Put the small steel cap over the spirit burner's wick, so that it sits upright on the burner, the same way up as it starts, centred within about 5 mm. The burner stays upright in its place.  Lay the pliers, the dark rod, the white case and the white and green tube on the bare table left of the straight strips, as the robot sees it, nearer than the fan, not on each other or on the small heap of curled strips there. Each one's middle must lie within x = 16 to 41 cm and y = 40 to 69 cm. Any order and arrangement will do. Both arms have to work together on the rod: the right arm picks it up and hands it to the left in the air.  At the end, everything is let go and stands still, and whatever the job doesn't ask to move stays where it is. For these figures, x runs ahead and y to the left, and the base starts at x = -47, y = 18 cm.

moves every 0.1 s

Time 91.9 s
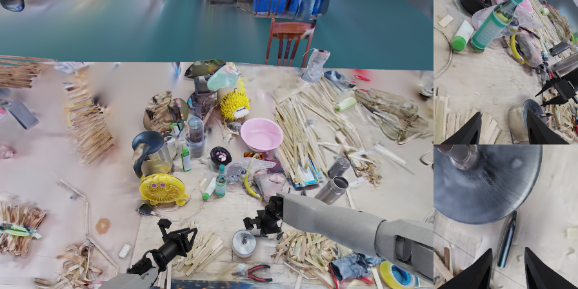C552 R551742317480596482478514597031e619620266 L481708312560538571571435474043e403631192 E500553

R489528494e479519493
R493520497e485515493
R496516496
R497509497
R498503502
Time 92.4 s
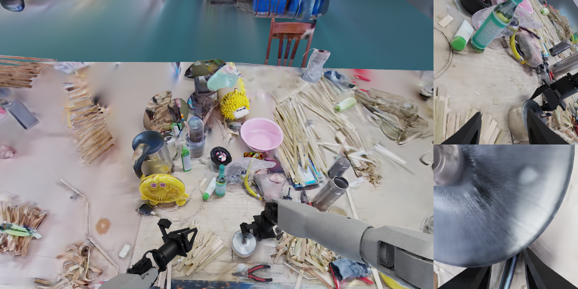C552 R549749315480596481478514597031e613625264 L481708312560538571571435474043e403631192 E500553

R497501502
R497501502
R498501502
R498501502
R498501502
R498501502
R498501501
R498501501
R498501501
R498501502
R499501501
R498501501
R498503502501500500469
R498504504501500500469
R501503499498499499483
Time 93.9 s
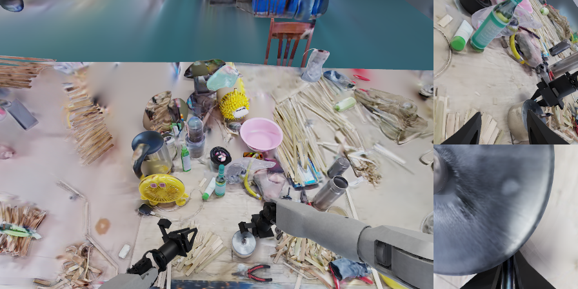C552 R547750317479596483478512597010e612625265 L481708312560538571571435474043e403631192 E500553

R504502498498500499490
R504502498499500499490
R504502498499500499490
R504501498
R504502498
R503502498
R503501498
R503501498
R503502498
R501502499
R501501499
R502501499
R501501499
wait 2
R503485504
R506470509
R506450518
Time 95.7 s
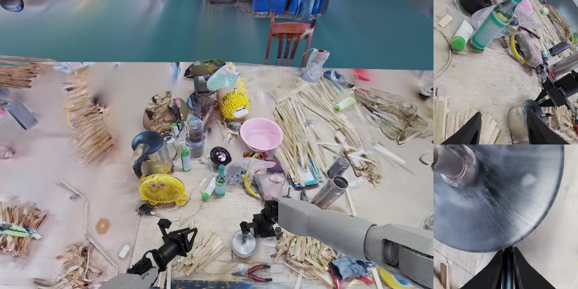C552 R549743316481596480477516596010e616623265 L481708312560538571571435474043e403631192 E500553

R504439526
R488446523500512507490
R476460516497523512490
R466478502495528515490
R461489489492529515490
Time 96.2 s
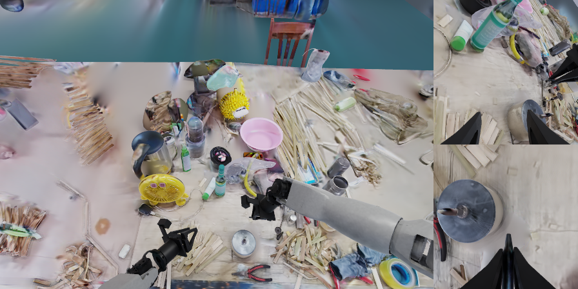C552 R541721326460591487507518598010e625619262 L481708312560538571571435474043e403631192 E500553

R457492489492530516490
R455491492492530516490e486533460
R453490496493530516490e480535458
R449491497492533517490e473538454
R445492497491536519490e465540450
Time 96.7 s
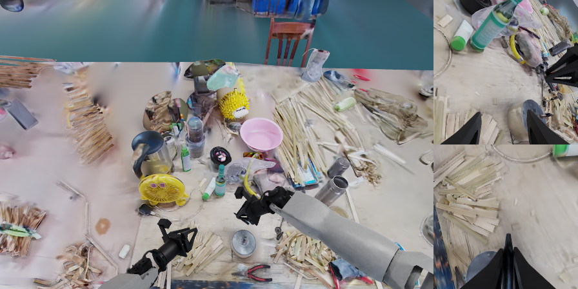C552 R523715327437578503545533583010e619631247 L481708312560538571571435474043e403631192 E500553

R442493498490538520490e456541446
R440494500490539521490e446542443
R438494502489541522490e435541440
R438494502489541522490e428537441
R440495502490539521490e424531444
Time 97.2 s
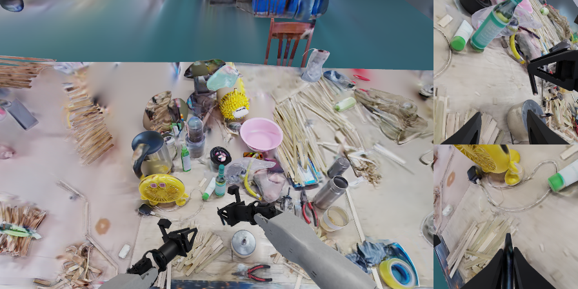C552 R504712330428563530568555549010e601644228 L481708312560538571571435474043e403631192 E500553

R455497499492528516490e441521458
R464497500493523513490e449515467
R470498501495518511490
R482499501498510506490
R495499504499504502490
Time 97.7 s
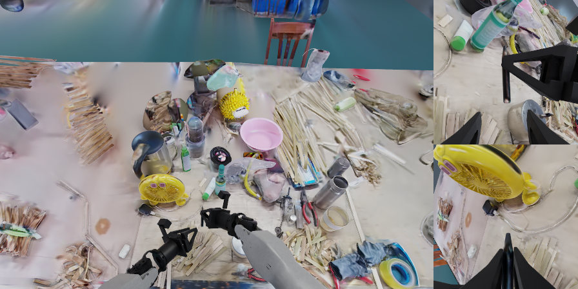C552 R488711329428553546567570524010e582650215 L481708312560538571571435474043e403631192 E500553

R504501504
R505501505
R503500504
R502500503
R502500503
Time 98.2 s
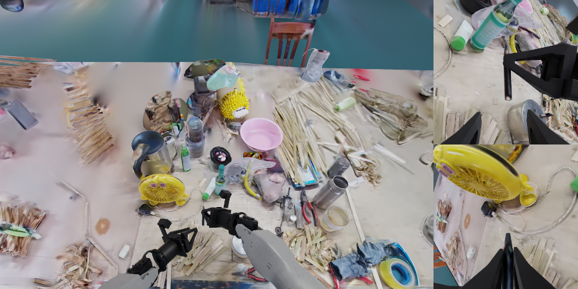C552 R490711330429553546568570523010e582650216 L481708312560538571571435474043e403631192 E500553

R501500502
hold
hold
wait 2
L510505508500500500484
L520510517500500500484
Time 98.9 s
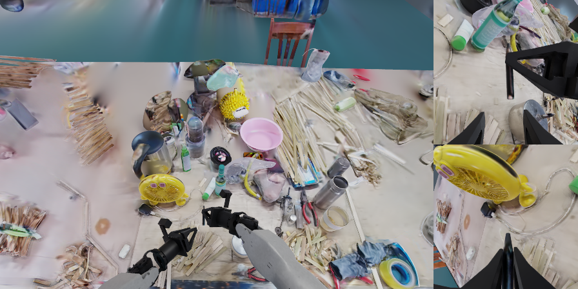C552 R490711330429553546568570523010e582650216 L482710313560538570572435474031e404632193 E500553

L525510522500500500491
L524508523
L516506518
L510507513
L504505506
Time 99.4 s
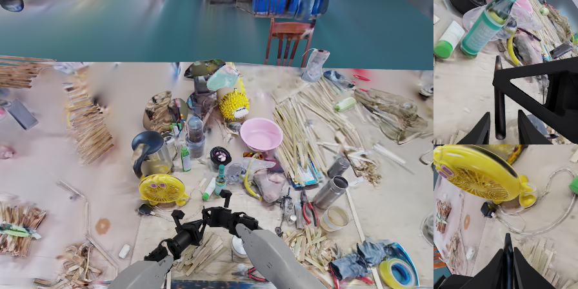C552 R490711330429553546568570523010e582650216 L491712322560537571571435474026e412638200 E500553

L501504501
L500502499
L500502499
L500502499
L500502499
L500502499
L500502499
L500502499
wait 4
L501502499500501499474
L501503498500501499474
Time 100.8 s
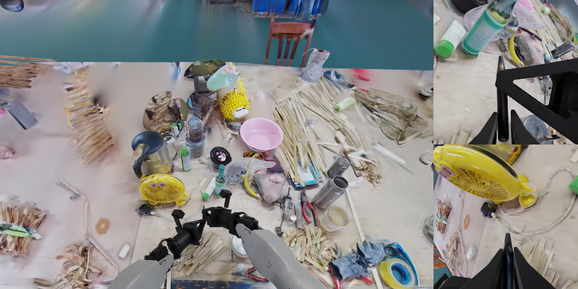C552 R490711330429554546568570523010e582650216 L491713322560538571572435474011e413638200 E500553

L501502499500500499487
L502501498500500499491
L501501499501501500491
L500501499501501500491
hold
L502501499
L502501499
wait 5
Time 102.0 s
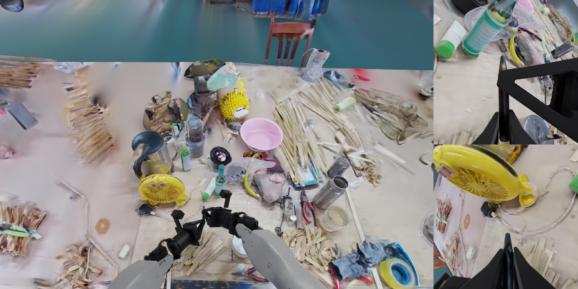C552 R490711330429554546568570523010e582650216 L491713322560537571571435473010e413638200 E500553

hold
R500501500500500500534 L501500499
R500500500500500500535
R500500500500500500528
R500501500500500500508 L495500505
R512494493 L479504505
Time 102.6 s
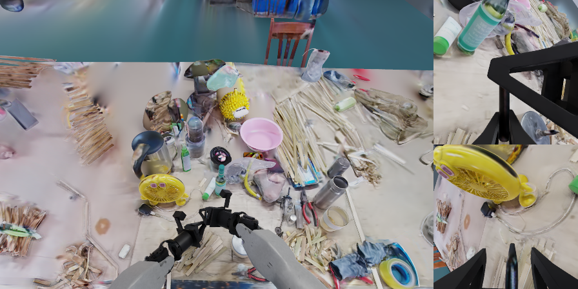C552 R490710330429553546568570523043e583649215 L492713321562537569570435472009e412637200 E500553

R525486486 L464508504
R547487485501500495500 L444514501496495507491
R562496487501499490500 L431519499491490514491
R571502496501497487500 L428519496488488519491
R574505505502497485500 L431518495487488521491e484489487
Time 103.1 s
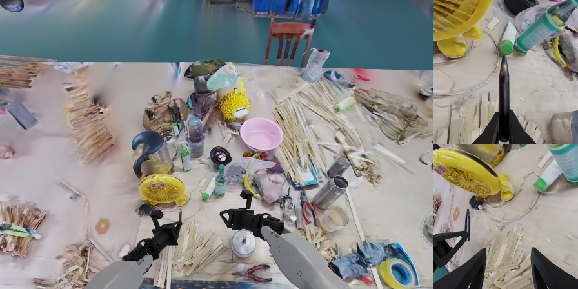C552 R514705326435560546575561526043e600646209 L463720322543556571585448490009e403632198 E500553

R575507509503497484500e542487502 L431518495486487523491e490493489
R573506508503496485500e540486502 L432518494486486523491
R571509502502496485500 L437519492486487522491
R572513497502496485500 L433519495487487522491
R572515492502497485500 L436521499489488519491
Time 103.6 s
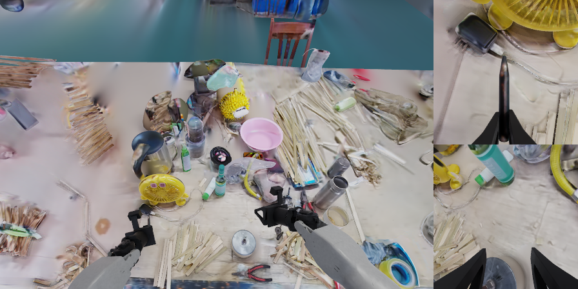C552 R550708330450573547586538533043e620638210 L430730317499581558597486520009e401630197 E500553

R573517489502497485500 L441525502490489517491e512511512
R572518488502497485500 L456527505495494510491e513511512
R571518487501496485500 L472531504499498502491
R565520489501497486500 L485530500
R560521491501497487500 L483525499
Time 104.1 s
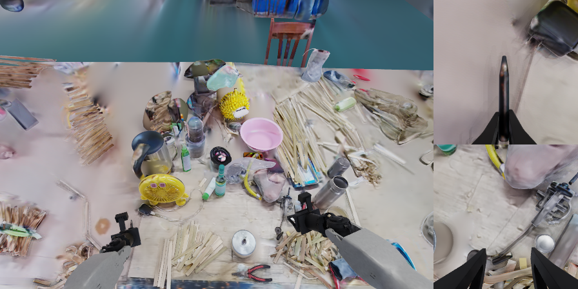C552 R583715327467581548591514539043e636628208 L410743317485584552596500528009e404633202 E500553

R542527496501497488500 L491516502
R527532500501497489500 L498510505
R510528506501498492500 L501507505
R499521511501499494500 L502507503
R497511509501500497500e488511505 L501505502
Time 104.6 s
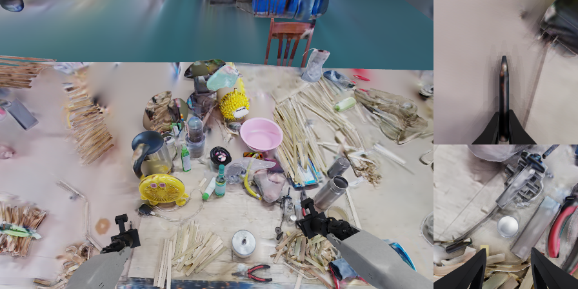C552 R593727328478585548591499542043e636628211 L409748318485584552596500528009e406635204 E500553

R496504504e492507500 L501502502
R499502499 L501500503
R501504496 L500499503
R501503497 L500500503
R501503498 L500500503
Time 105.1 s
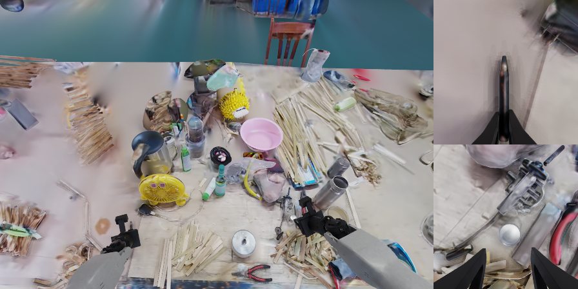C552 R592727329478584549591499542043e634629212 L409748318485584552596500528009e406635204 E500553

R501503498 L500500502
R501502499
R500502499
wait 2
L500501500500500500529
L500500499500500500529
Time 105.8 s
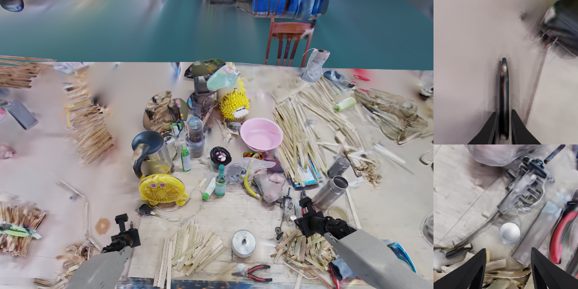C552 R592727328478585549591499542043e634629211 L409748318485584552596500528023e405634204 E500553

L502484495500501501524
L502468491500502501505
L515459485499513501500
L521458480497523503500
L542471478496527504500
